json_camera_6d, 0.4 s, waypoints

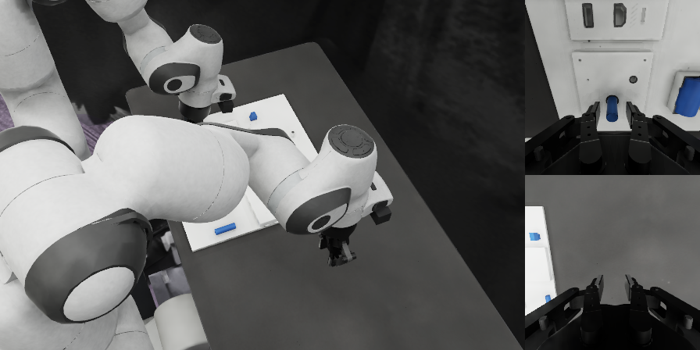R 129 145 1078, 0 59 81, 36 75 -55, 32. L -184 -86 1420, -20 64 74, 36 75 -55, 38. Camera 1140, 0 -59 -80
{"right": {"position": [0.129, 0.145, 1.078], "rotation": [0.931, -0.294, 0.217, 0.365, 0.750, -0.552], "gripper": 0.032}, "left": {"position": [-0.184, -0.086, 1.420], "rotation": [0.913, -0.158, 0.377, 0.358, 0.753, -0.553], "gripper": 0.038}}

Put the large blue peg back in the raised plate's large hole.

{"right": {"position": [0.129, 0.145, 1.078], "rotation": [0.931, -0.293, 0.217, 0.365, 0.750, -0.552], "gripper": 0.032}, "left": {"position": [-0.183, -0.087, 1.419], "rotation": [0.910, -0.164, 0.380, 0.365, 0.751, -0.551], "gripper": 0.000}}
